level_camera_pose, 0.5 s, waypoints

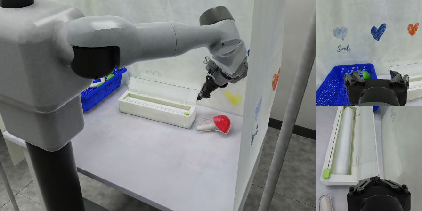R 175 768 1196, -38 82 44, 36 -31 88, 0. L -320 619 1218, 59 25 77, 79 0 -61, 89. Camera 840, 0 56 83, 100 0 0
R544692549462582544536469588000 L420655555559525577579500439089

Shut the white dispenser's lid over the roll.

R542685544462581544536469588000
